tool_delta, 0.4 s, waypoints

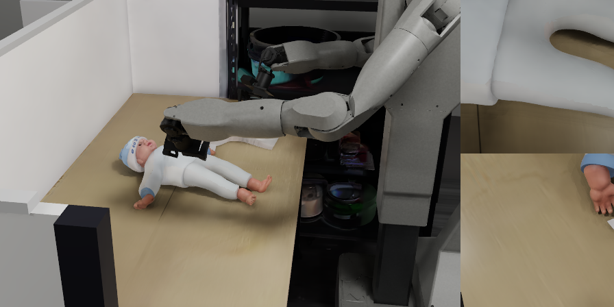R 72 853 2152, -39 80 -46, -76 0 65, 89. L -122 852 1779, 18 79 58, 96 0 -29, 89. Base. Camera 1010, 0 43 90, 100 0 0

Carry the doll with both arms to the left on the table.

R500500500500500500500 L500500500 B519509500
